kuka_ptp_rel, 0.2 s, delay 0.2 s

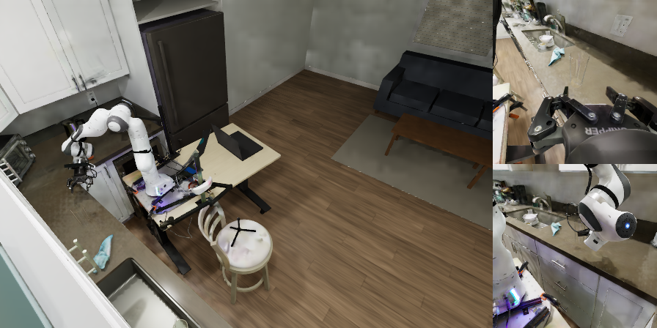R joints -25 -2 -15 -143 64 105 37, 440 -88 152, 44 77 -46, 88 -46 6, 88. Camera 423 1527 1480, -49 -55 -67, -74 67 0

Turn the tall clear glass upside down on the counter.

PTP_REL {A1 0.34, A2 -0.06, A3 0.27, A4 -0.36, A5 1.05, A6 0.39, A7 0.02}
